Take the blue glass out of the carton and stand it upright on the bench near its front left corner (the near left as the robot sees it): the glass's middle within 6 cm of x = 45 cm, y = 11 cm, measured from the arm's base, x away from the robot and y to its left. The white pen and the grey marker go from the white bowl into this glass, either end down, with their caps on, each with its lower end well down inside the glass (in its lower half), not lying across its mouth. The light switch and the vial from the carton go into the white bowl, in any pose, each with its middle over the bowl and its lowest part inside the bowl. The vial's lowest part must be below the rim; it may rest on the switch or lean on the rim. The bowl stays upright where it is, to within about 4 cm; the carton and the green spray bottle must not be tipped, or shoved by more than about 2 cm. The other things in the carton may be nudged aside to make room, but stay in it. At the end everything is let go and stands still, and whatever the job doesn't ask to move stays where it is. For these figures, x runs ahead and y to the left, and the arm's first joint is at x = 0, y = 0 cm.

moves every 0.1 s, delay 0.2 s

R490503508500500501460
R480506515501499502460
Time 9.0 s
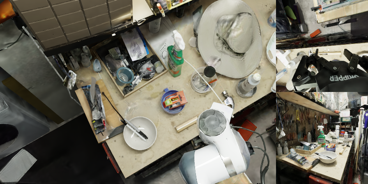C573 R570764283526597502410525465088e586675169

R469509523501499503460
R461510529501499504468
R458510533501500504478
R468507527500501503489
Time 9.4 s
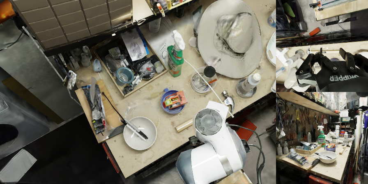C573 R565766286524597504410524464058e585674172

R468507528500501503500
R466507529500501503500
R460508532501500504500
R467506526501500503500
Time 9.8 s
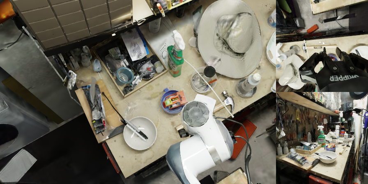C573 R556769293522597505410522463041e582672181

R466507528500500504500
R464508529500501504500
R460508533501501504500
R467507527501501503500
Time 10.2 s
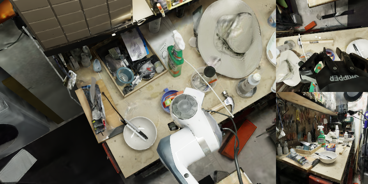C573 R547772300519598507410520462042e579671189

R465508528500500504500
R463509529500500504500
R460509533501500505500
R467507527501501503500
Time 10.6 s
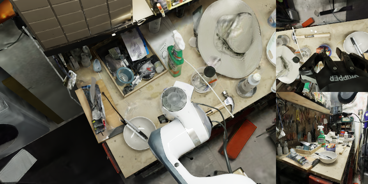C573 R538775307516598508410518461042e575671198

R465508528500501503500
R463508529500501504500
R459509533501500505500
R466507528501500504500
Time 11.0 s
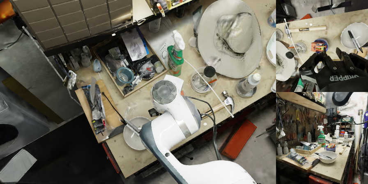C573 R529777314513599510409515461042e571672206

R465509529500500504500
R463509530500501504500
R459509533501500504500
R466508528501501503500
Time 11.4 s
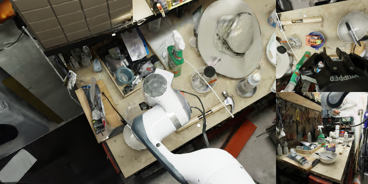C573 R519780321509599511410513459042e567674214

R464509528501500504500
R463510530501500504500
R459510533501500504500
R466508528500501504500
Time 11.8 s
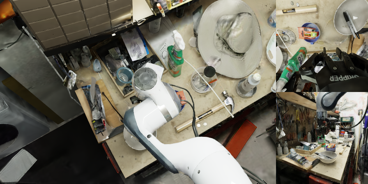C573 R510783328506599513410511458042e563677221

R464509529500501504500
R462509531501501504500
R458510534501500505500
R465508528501500504500
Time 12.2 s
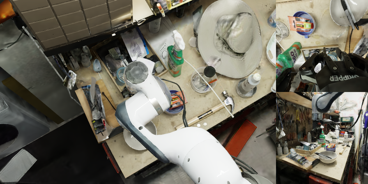C573 R501786335503599514410509458042e558681229

R466509528500500504500
R468508527500501504500
R469507526500501504500
R471506524500501503500
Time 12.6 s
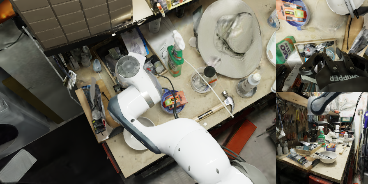C573 R492788341500599515410506457042e554686235

R474505521500501503500
R481503515
R484502512
R486501510
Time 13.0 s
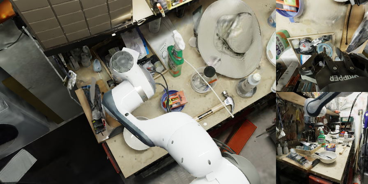C573 R485790347497599516410505456042e551691240

R486501510500501501500
R487501509
R487502508
R488502509499501501500
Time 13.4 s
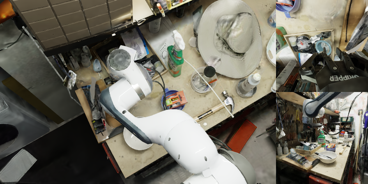C573 R482791349496598517410504456042e550693243

R490502508
R493501506
R495500504
R496499502
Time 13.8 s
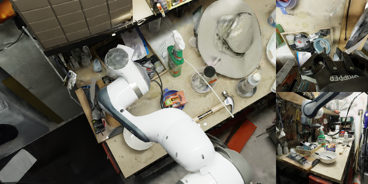C573 R480792351495598518410504456042e548695244

R496498501
R496498501
R497499500
R498500500
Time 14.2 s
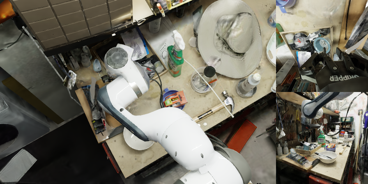C573 R479792352495598518410503456042e548696245

hold
hold
hold
hold
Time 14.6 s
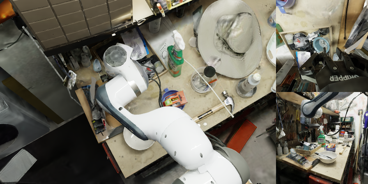C573 R479792352495599516410503457042e548697245

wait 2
R501509502
R501517505
R501518505
R500520507
R499518509
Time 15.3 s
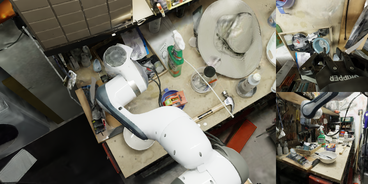C573 R479794352496599515410503457042e547697246

R499516510
R499512510503500501500
R500510510503500501500
R500509509503500501500
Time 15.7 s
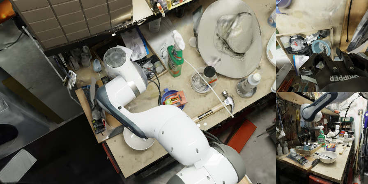C573 R479799352496599514410503457042e546700248

R500509509503500500500
R500510508
R500510509503499500500
R500508508503499500500
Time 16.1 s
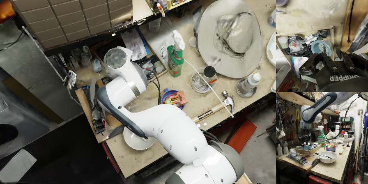C573 R478802352496599514410502457042e546701249

R500505508503499500500
R500502508503499500500
R500501508503499500500
R501500507503499500500
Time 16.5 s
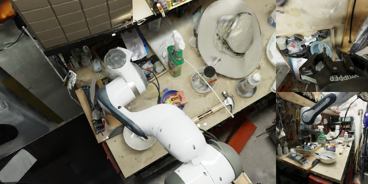C573 R478804353496599514410502457042e545702249

R501501507503499500500
R501501505503499500500
R502501504502499500460
R502501501502499499460
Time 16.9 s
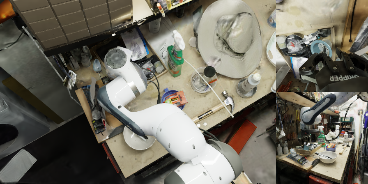C573 R478804354495599515410502457042e545702250

R502500500501499499462
R501500498500500499472
R501500498500500500482
R501500498500500500491
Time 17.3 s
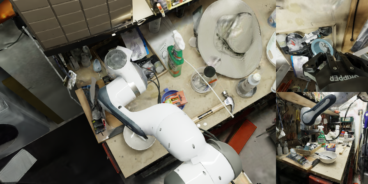C573 R478804355495598517410503457013e545703250

R501500498500500500491
R501500498500500500491
R501500498
R501499498
R501499498
R501499498
R501499498
R501499498
R501499498
R501499498
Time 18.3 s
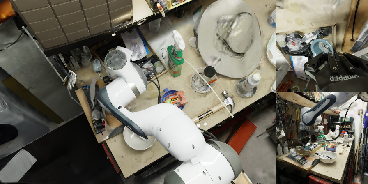C573 R478805355495598517410503456008e545703250

hold
hold
hold
hold
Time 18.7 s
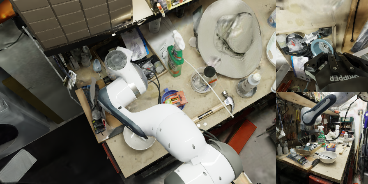C573 R478805355495598517410503456008e545702250

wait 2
R501486502
R502472503
R506454492501498498491
R510440480501496496491
R511447465501494495491
R511460453501493494491
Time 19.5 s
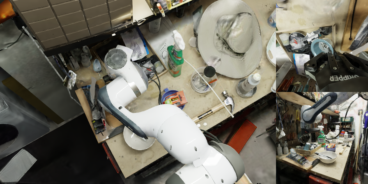C573 R479799355496598518410504456008e546699247

R511474447501492494491
R511488444501493494491
R510495445501494495491
R508498446502494496491
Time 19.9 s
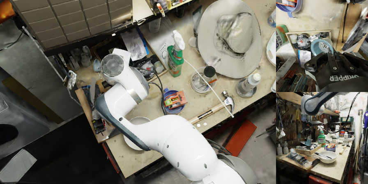C573 R480787346499598520413509452008e549690239

R506498461502496498491
R505497462503496498491
R504496462503496498491
R503496457504496497491
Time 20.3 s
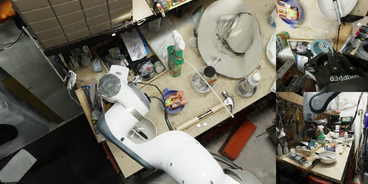C573 R483787329503598520417514446008e553683228

R501496466503497498491
R501495464503497498491
R502495463504496498491
R503495458504495498491
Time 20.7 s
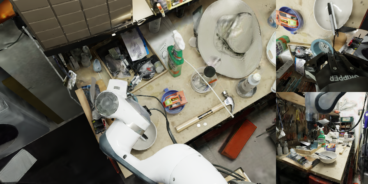C573 R484787317506597522420518443008e556679221

R501494467503496499491
R501494465503496499491
R501493464504496498491
R501494459504496497491
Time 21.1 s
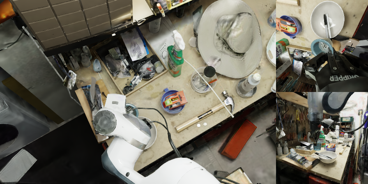C573 R485788305509597524423522439008e559676215

R500494468504497498491
R500493466504496499491
R502493465504496498491
R502493460504495498491
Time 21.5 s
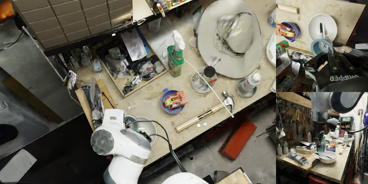C573 R486789293511596527427526437008e562674208

R500493469503497499491
R500492467503497498491
R501492465504496498491
R501493460504495497491
